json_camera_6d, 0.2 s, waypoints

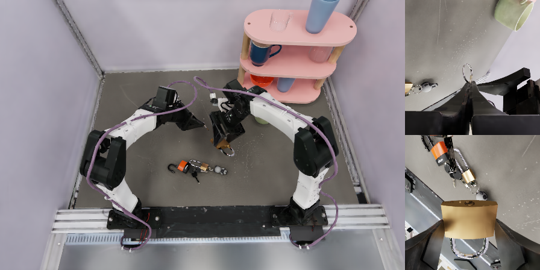R 72 20 935, -50 49 72, 77 -13 62, 66. L -9 -47 974, 70 4 71, 49 -75 -45, 1. Camera 975, -4 -48 -88
{"right": {"position": [0.072, 0.020, 0.935], "rotation": [-0.398, -0.861, 0.315, 0.772, -0.129, 0.622], "gripper": 0.066}, "left": {"position": [-0.009, -0.047, 0.974], "rotation": [-0.512, -0.664, 0.545, 0.493, -0.747, -0.446], "gripper": 0.001}}

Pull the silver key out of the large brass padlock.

{"right": {"position": [0.119, 0.019, 0.964], "rotation": [-0.431, -0.883, 0.183, 0.825, -0.304, 0.477], "gripper": 0.025}, "left": {"position": [-0.001, -0.042, 1.007], "rotation": [-0.533, -0.701, 0.473, 0.615, -0.705, -0.352], "gripper": 0.000}}
